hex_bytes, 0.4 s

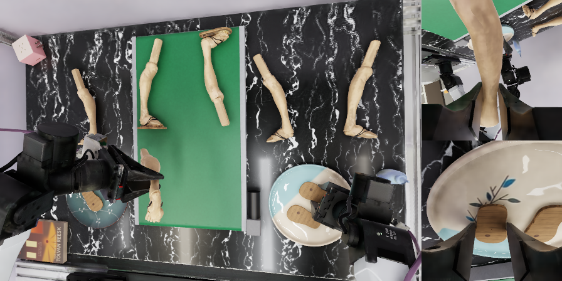R 141 682 -148, 0 100 0, -39 0 -92, 42. L -218 484 -86, 57 82 0, 38 -27 88, 20. Camera 705, -20 98 -1, 98 20 0

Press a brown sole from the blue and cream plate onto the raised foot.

7F68026C781F7E87E1FFF800800800800800800FFF
